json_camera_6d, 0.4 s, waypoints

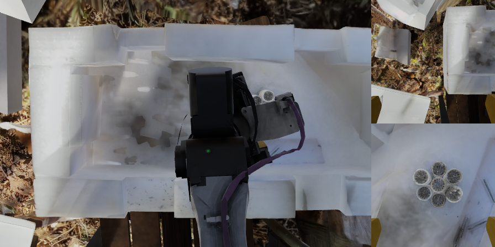R 102 -13 774, 40 -24 88, 33 94 11, 92. L -297 118 504, 1 -56 83, 100 -1 -2, 93. Camera 869, -3 10 -99
{"right": {"position": [0.102, -0.013, 0.774], "rotation": [0.854, -0.248, -0.457, 0.330, 0.938, 0.107], "gripper": 0.092}, "left": {"position": [-0.297, 0.118, 0.504], "rotation": [-0.018, -0.825, -0.564, 1.000, -0.009, -0.018], "gripper": 0.093}}

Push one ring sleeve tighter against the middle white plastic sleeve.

{"right": {"position": [0.108, -0.014, 0.788], "rotation": [0.846, -0.156, -0.510, 0.233, 0.968, 0.089], "gripper": 0.093}, "left": {"position": [-0.298, 0.118, 0.504], "rotation": [-0.018, -0.825, -0.565, 1.000, -0.010, -0.018], "gripper": 0.093}}
